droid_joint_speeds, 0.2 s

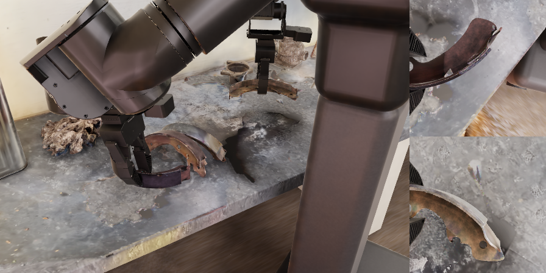R joints -51 -54 77 -97 85 -66 32, 319 -275 69, 0 0 -100, -52 85 0, 35. L joints -45 45 -67 -74 -35 -50 -72, 339 239 70, -23 -5 -97, -23 97 1, 34. Camera -166 719 635, 47 -68 -56, -82 -57 0

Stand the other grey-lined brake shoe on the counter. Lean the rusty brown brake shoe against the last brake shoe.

[-0.03, 0.08, -0.03, 0.15, -0.31, -0.10, 0.24, 1.00, 0.01, 0.01, 0.02, -0.01, 0.23, 0.11, -0.13, 1.00]
